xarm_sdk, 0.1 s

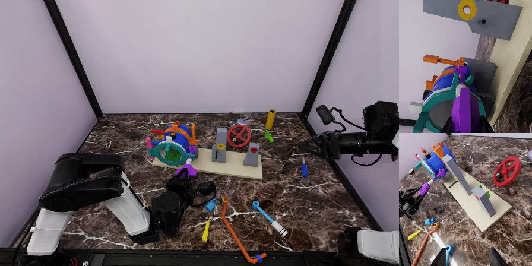R 262 -327 217, 45 76 -47, 67 -63 -39, 42. L 252 42 89, 99 -17 -3, -7 -22 -97, 28. Camera -173 -25 634, 76 3 -65, 2 -100 -2
right.set_servo_cartesian([262.4, -327.4, 217.1, -140.4, -52.5, 13.3])
right.set_gripper_position(375)
left.set_servo_cartesian([252.5, 42.5, 88.9, -91.9, -13.5, -99.1])
left.set_gripper_position(250)

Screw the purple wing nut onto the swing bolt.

right.set_servo_cartesian([262.6, -327.4, 216.9, -140.4, -52.5, 13.3])
right.set_gripper_position(376)
left.set_servo_cartesian([252.6, 43.2, 91.4, -91.7, -13.9, -98.8])
left.set_gripper_position(0)
